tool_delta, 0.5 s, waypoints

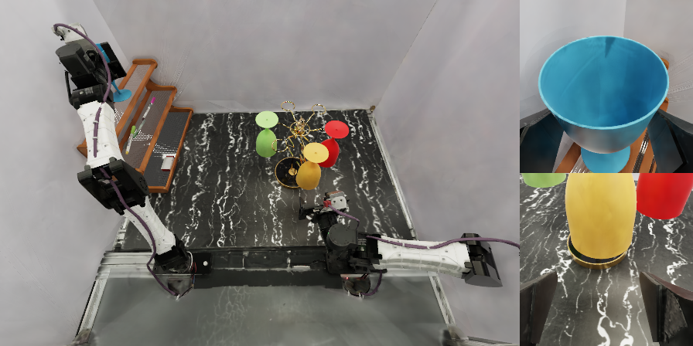R 169 690 315, -17 4 98, 98 -1 17, 88. L -530 429 675, -39 7 92, 92 -1 39, 79. Camera 851, -2 86 51, 100 3 0

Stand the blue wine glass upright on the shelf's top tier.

R499503547500498500500 L485499504500500500478
